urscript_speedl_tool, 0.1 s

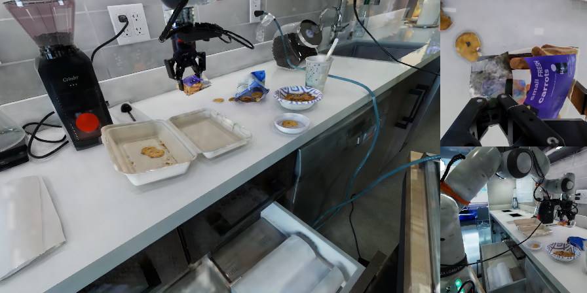R -120 225 712, 0 100 0, -74 0 -67, 60. Camera 301, -4 56 83, 100 8 0

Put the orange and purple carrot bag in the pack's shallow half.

speedl(in_tool([0.063, 0.030, 0.001, -0.01, 0.00, -0.45]), a=5)
rq_move(190)
